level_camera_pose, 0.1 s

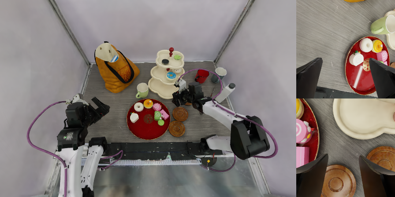R 173 755 428, -51 63 59, 76 2 65, 55. L -275 636 289, -2 60 80, 80 -47 37, 86. Camera 854, -2 87 50, 100 2 0
R543689357449563559576502565055 L431659322498560580580453537086

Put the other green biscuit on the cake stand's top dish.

R542688353462566565587501549056 L431659322499560580580453536086
